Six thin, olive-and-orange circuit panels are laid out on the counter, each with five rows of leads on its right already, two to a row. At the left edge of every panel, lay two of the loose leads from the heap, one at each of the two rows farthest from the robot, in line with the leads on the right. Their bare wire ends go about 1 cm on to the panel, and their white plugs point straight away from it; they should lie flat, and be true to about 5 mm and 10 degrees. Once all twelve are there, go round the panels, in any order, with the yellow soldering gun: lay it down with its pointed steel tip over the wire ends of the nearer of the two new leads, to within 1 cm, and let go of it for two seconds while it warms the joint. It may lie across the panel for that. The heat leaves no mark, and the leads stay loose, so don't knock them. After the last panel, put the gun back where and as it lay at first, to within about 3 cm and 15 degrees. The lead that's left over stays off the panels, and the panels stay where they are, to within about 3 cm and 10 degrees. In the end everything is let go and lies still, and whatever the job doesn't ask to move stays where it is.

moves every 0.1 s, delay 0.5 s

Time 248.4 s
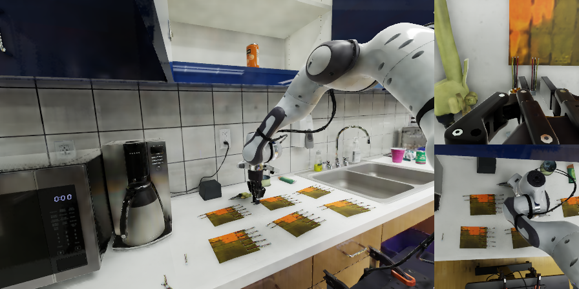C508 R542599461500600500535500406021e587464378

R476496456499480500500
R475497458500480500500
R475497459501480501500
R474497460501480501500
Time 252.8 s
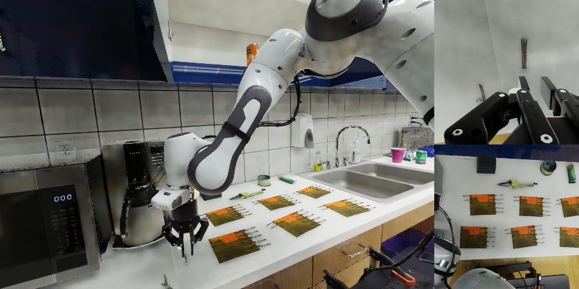C508 R471591370500600501597500524021e563454355

hold
R501498499
R501498499
R501498499
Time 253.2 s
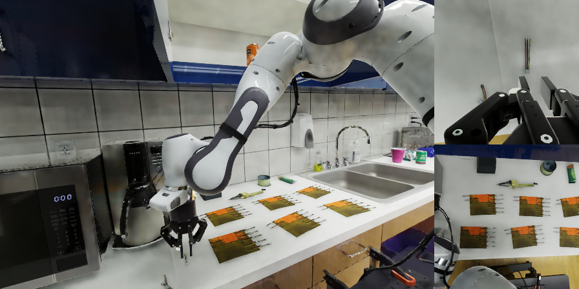C508 R470592370500600500597500525021e563455356

R502499500
R502499500
R502499500
hold
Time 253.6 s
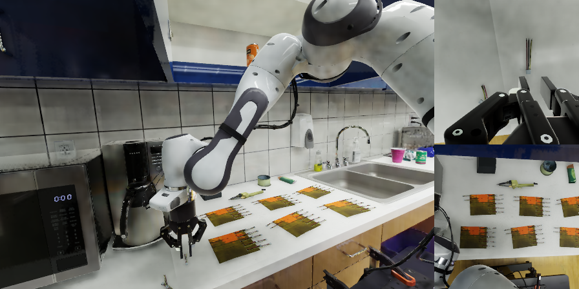C508 R470592370500600500597500525021e563456356

R500505504
R499511508501499500500
R498516511501498500500
R497521513
R495521512
R493521511501498501500
R492518508
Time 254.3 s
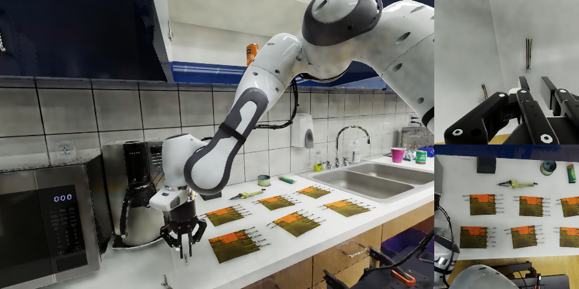C508 R470592370500600499597500525021e563456356

R491516506502498501500
R491514505502498501500
R492513505503498502500
R493510505503498502500
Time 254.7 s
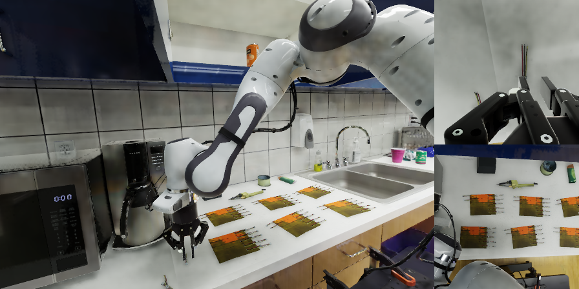C508 R472596372501600498597499526021e562458358

R493508505503499502500
R492507505503499502500
R492506505503499502500
R492507505503499502500
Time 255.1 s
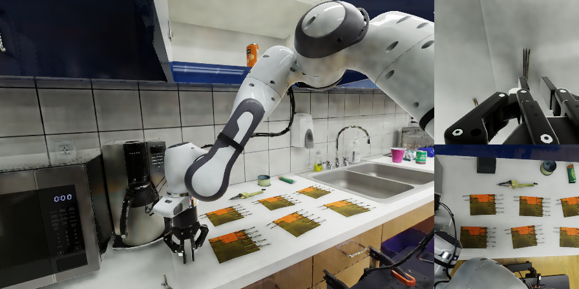C508 R471599373502600497596499527021e561460360

R493506504
R495505502501501502480
R497503501501501501480
R499503501500501500482
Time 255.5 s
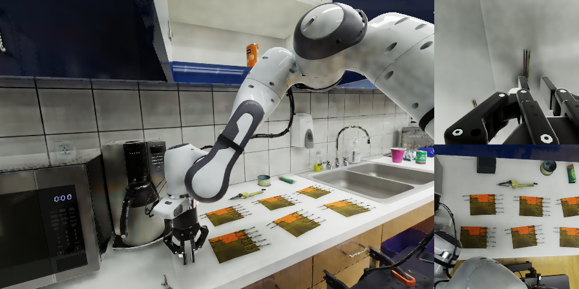C508 R471600373502600498596499527021e560461360

R502503501500501499492
R503503501500501499495
R503503501500501499495
R503503501500500499495
